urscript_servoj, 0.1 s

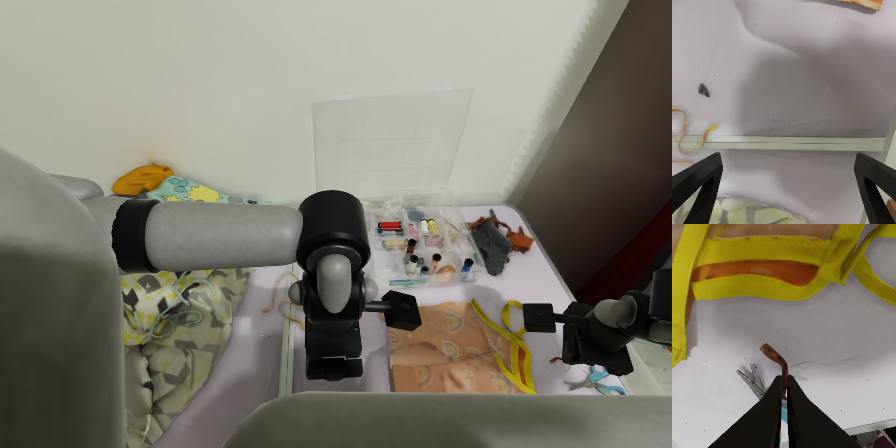R joints -18 97 -53 -132 6 37 -36, 299 -345 42, -2 0 -100, 96 -30 -2, 3. L joints -52 45 -79 -140 45 87 -1, 273 63 142, 0 0 -100, -100 -7 0, 84. Torso joints 587. Base. Camera 65 61 607, 70 0 -72, 1 -100 1
servoj([-0.3225, 1.6925, -0.9176, -2.3062, 0.1044, 0.6436, -0.6309]) # right
rq_move(246) # right
servoj([-0.9081, 0.7799, -1.3812, -2.4444, 0.7915, 1.5199, -0.0186]) # left
rq_move(16) # left
set_torso([0.587])
set_base([0.000, 0.000, 0.0000])

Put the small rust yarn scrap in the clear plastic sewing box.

servoj([-0.3269, 1.6925, -0.9182, -2.3062, 0.1067, 0.6436, -0.6315]) # right
rq_move(255) # right
set_base([0.000, 0.000, -0.0006])
